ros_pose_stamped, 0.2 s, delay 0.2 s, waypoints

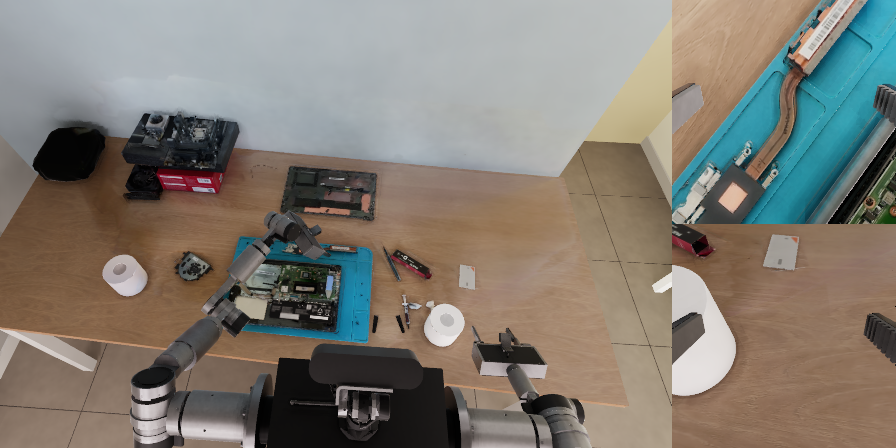R 312 -394 130, 79 1 -62, 1 -100 0, 92. L 617 126 50, 28 -40 -87, -81 -58 1, 92. Camera -107 33 1277, 55 3 -83, 6 -100 0
right_pose: {position: {x: 0.3118, y: -0.3940, z: 0.1305}, orientation: {x: -0.900, y: -0.004, z: -0.437, w: 0.001}}
right_gripper: {position: 0.0920}
left_pose: {position: {x: 0.6171, y: 0.1260, z: 0.0496}, orientation: {x: 0.860, y: -0.442, z: 0.226, w: 0.119}}
left_gripper: {position: 0.0920}

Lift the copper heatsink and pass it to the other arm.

right_pose: {position: {x: 0.3118, y: -0.3938, z: 0.1304}, orientation: {x: -0.900, y: -0.003, z: -0.437, w: 0.001}}
left_pose: {position: {x: 0.6175, y: 0.1222, z: 0.0477}, orientation: {x: 0.859, y: -0.444, z: 0.226, w: 0.119}}
